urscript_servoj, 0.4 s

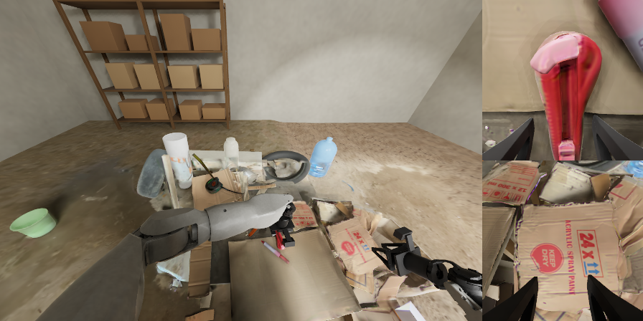R joints 37 -41 -26 117 -35 -38 19, 430 -462 117, 74 20 -65, 26 -96 0, 45. L joints 61 13 -90 -76 -30 -15 77, 547 -113 18, 1 1 -100, -16 99 1, 52. Torso joints -625. Base. Camera 153 61 727, 81 1 -58, 1 -100 0
servoj([0.6534, -0.7124, -0.4513, 2.0506, -0.6043, -0.6671, 0.3318]) # right
rq_move(126) # right
servoj([1.0720, 0.2341, -1.5684, -1.3230, -0.5280, -0.2645, 1.3409]) # left
rq_move(106) # left
set_torso([-0.625])
set_base([0.000, 0.000, 0.0000])

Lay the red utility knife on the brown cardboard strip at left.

servoj([1.0710, 0.2321, -1.5687, -1.3167, -0.5296, -0.2709, 1.3404]) # left
rq_move(255) # left
set_base([0.000, 0.000, -0.0006])
